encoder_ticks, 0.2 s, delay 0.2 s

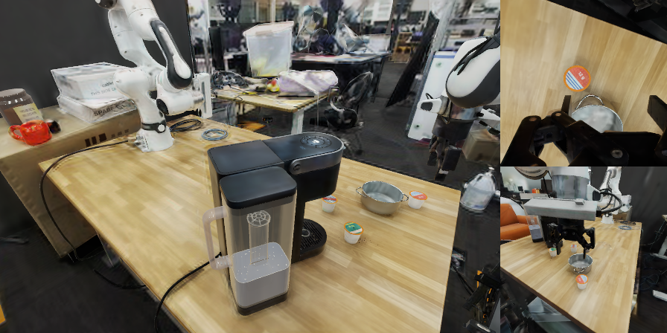R joints -3 6 -20 -146 6 150 -59, 408 -185 152, -3 2 -100, -49 87 3, 88. Camera 271 597 532, 68 -53 -50, -63 -78 -3
2011,2121,1816,389,2116,3752,1372,88

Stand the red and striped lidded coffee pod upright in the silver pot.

1973,2225,1847,440,2188,3820,1234,88
